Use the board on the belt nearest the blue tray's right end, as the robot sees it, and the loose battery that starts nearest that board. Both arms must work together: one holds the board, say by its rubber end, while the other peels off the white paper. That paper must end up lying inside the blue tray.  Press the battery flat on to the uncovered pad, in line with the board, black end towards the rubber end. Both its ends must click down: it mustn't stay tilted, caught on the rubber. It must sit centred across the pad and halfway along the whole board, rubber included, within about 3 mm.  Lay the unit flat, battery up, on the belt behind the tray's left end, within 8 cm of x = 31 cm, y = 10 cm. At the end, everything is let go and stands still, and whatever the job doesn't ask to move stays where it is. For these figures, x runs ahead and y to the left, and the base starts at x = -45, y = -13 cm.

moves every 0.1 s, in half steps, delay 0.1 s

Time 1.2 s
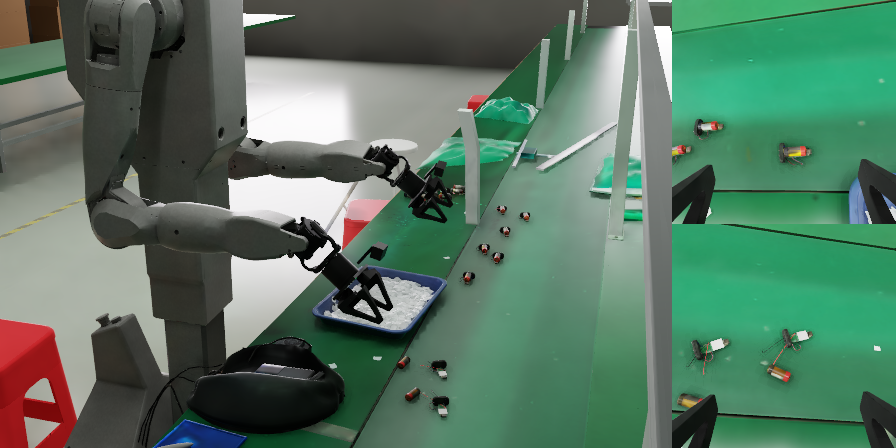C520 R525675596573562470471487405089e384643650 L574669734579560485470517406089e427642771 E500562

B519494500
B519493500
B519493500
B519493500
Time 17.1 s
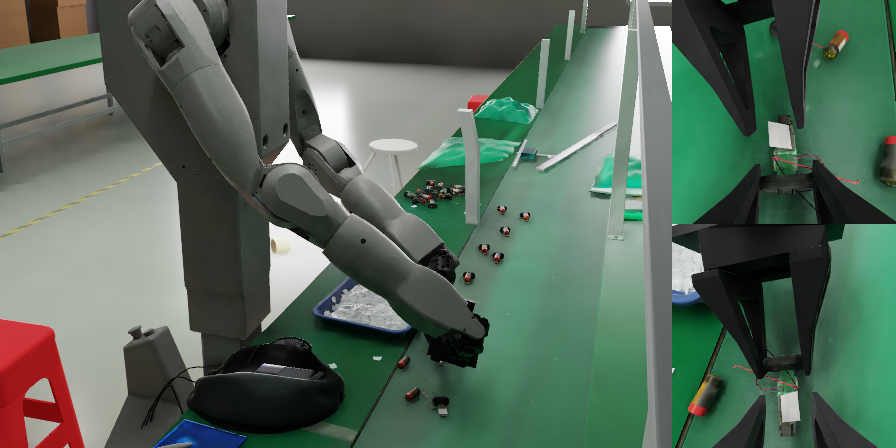C520 R557708617490562578596528491028e476616606 L556711622491554416401500511032e487635733 E500562

R505494503
R502496499
R501496497
hold
R501504502
R500508506
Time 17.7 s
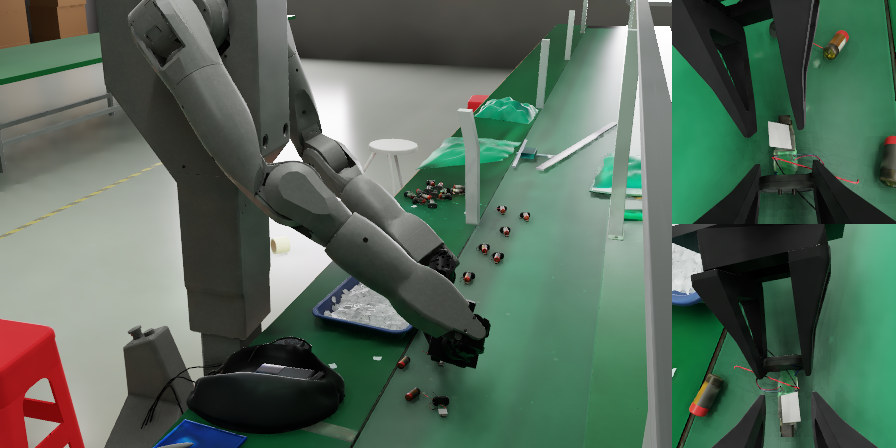C520 R557708618490562578596527491028e478615606 L556711622491554416401500511032e487635733 E500562

R501510508
R504508511
R507504508
R506498504
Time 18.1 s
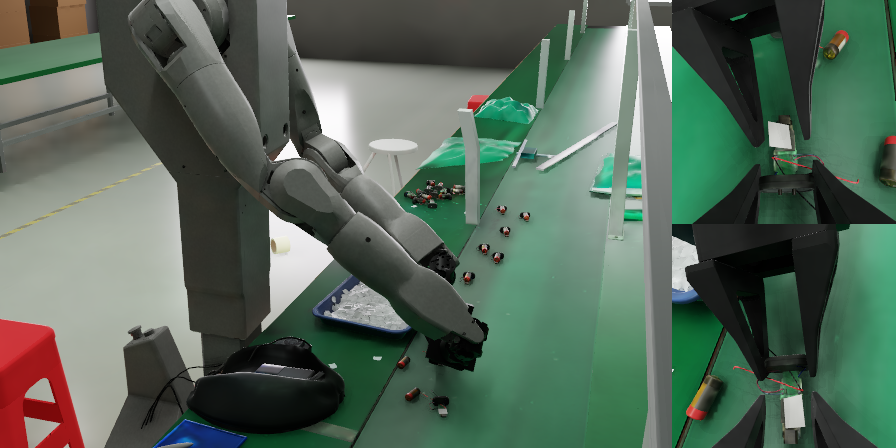C520 R556710619489561578596528491028e480614608 L556711622491554416401500511032e487635733 E500562

R504496501
hold
Re507496502
R499504496e507496502
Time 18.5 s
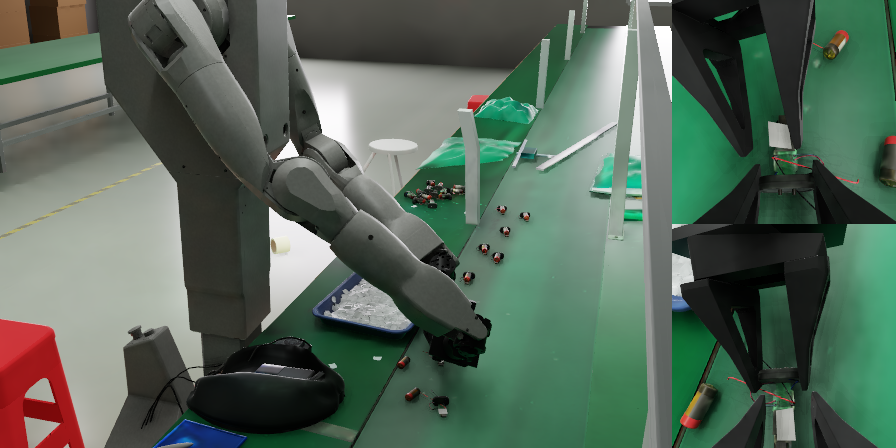C520 R558709619489562578596526492028e480614609 L556711622491554416401500511032e487635733 E500562

R499504503
hold
R504496501
hold
